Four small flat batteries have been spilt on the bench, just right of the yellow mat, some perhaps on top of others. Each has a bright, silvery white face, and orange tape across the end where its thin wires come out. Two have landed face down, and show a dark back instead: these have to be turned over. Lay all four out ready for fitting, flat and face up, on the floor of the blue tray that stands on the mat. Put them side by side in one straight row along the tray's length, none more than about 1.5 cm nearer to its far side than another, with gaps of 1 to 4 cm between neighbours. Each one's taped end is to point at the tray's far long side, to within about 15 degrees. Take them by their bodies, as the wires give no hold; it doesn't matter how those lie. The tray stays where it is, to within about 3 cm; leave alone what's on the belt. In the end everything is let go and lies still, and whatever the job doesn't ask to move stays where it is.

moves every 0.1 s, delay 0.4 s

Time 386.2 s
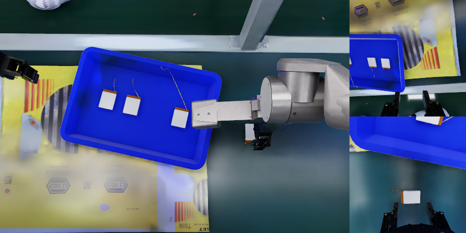C578 R543708286500600501503499600050e605594264 L434673304521598500404520521041e375596240

R499502501500499500481
R500501500500499500488
R500501500500500500491
R500501500500500500491
R500501500500500500491
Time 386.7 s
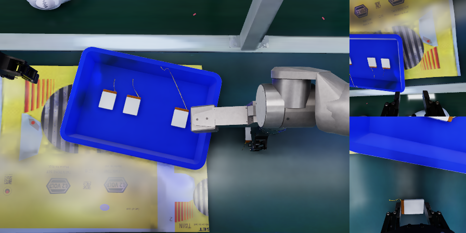C578 R543715286500600500503500600042e605600265 L434673304521598500404520521041e375596240

R501498499
R501495499
R500496500
R500498500e502503499
Re502504499
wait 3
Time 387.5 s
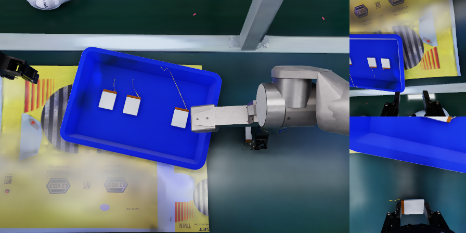C578 R543714286500600501503499600041e605600265 L434673304521598500404520521041e375596240

R499489499
R499479499
R492463504501490500490
R487453505501479500490
R479464509502467500490e485470505
R476480510502460499490e479483511
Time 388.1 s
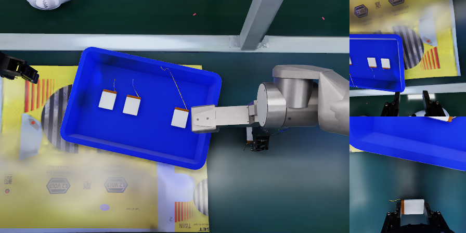C578 R543711285500600500503500600041e605599264 L434673304521598500404520521041e375596240

R472492507500457500490
R472496509500457500490
R475499509501458499490e476502515
R474500508501458499490e479509514
R471501505500458500490
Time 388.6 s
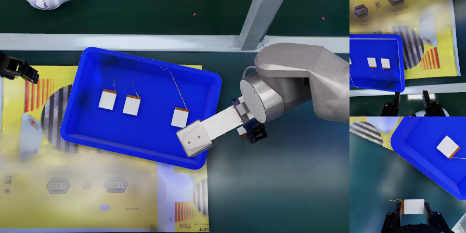C578 R533696287499600500451500587041e599587266 L434673304521598500404520521041e375596240

R471501507500457500490
R472500508500457499490
R471500508500458500490e476511512
R470500507500458500490e478516511
R470501505500458500490
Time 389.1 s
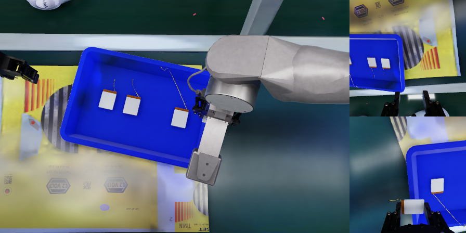C578 R520695290500600500403500524041e586586274 L434673304521598500404520521041e375596240

R469501505500457501490
R470501506499458500490
R470507506499459500490
R469512505499458501490e475530506
R476529499498469501490
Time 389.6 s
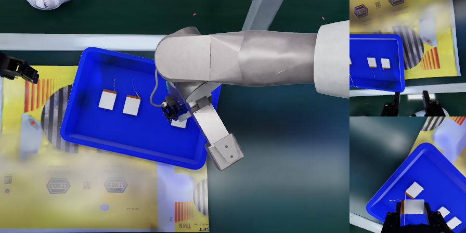C578 R506695294501600501416501445041e573591279 L434673304521598500404520521041e375596240

R483543501499474499490e468521502
R491542498498484498490e473513501
R499532498499494498490
R501514501
R501504501e497498500
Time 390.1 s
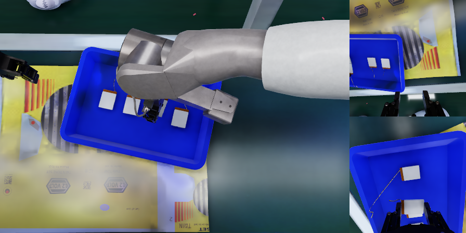C578 R493702298499600501468501405041e562601282 L434673304521598500404520521041e375596240

Re497495500
hold
hold
hold
hold
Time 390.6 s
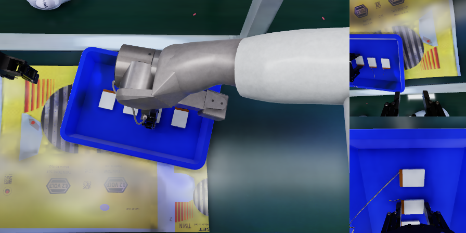C578 R491712297500600500477500403041e556605283 L434673304521598500404520521041e375596240

R500500500500500500514
R500500500500500500510
R500500500500500500506
hold
hold
hold
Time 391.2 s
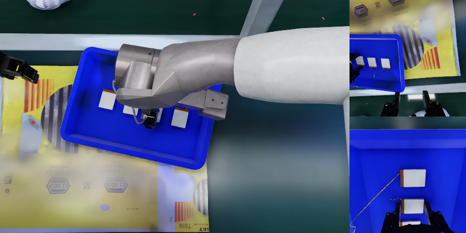C578 R491712297501600500477500403047e555604283 L434673304521598500404520521041e375596240

R500490500
R500480500
R500462500
R500449500e501453494
R498456503e497453492
R501468507503499499500
R502485502
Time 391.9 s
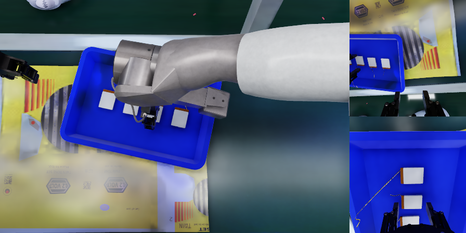C578 R492706297501600499476499403051e556600282 L434673304521598500404520521041e375596240

R500495500e499492498
Re498495499
hold
hold
hold
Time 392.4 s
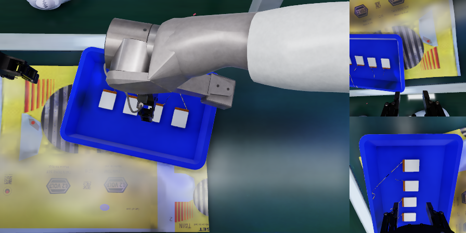C578 R491691298501600500476500403051e556586280 L434673304521598500404520521041e375596240

hold
hold
hold
hold
hold
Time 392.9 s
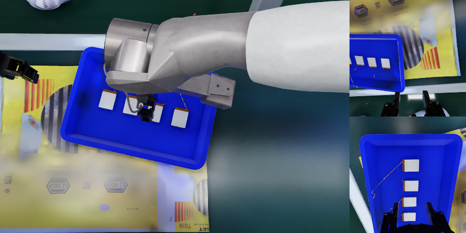C578 R491691298501600500477500403051e555585280 L434673304521598500404520521041e375596240

hold
hold
hold
hold
hold
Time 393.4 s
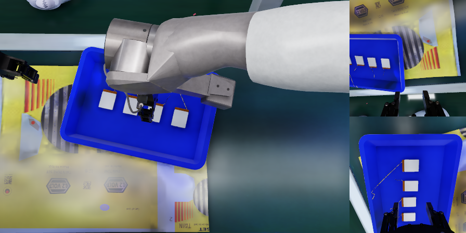C578 R491691297501600500477500403051e555585280 L434673304521598500404520521041e375596240

hold
hold
hold
hold
hold
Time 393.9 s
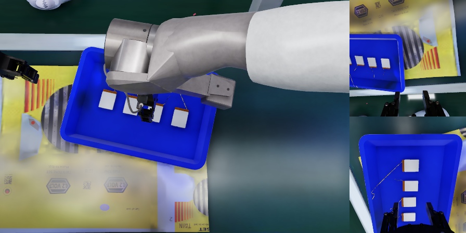C578 R491691297501600500477500403051e555585280 L434673304521598500404520521041e375596240

done
